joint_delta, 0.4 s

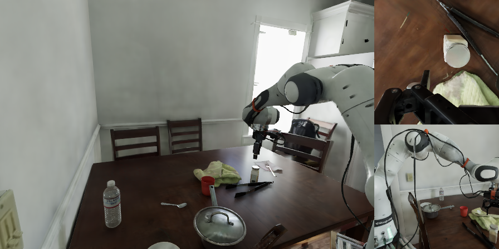R joints -31 38 -20 -90 17 126 -64, 482 -511 172, 1 -1 -100, -15 99 -1, 85. Camera 175 569 590, 60 -77 -22, -78 -62 3

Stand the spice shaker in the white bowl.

R498505500517497480500501
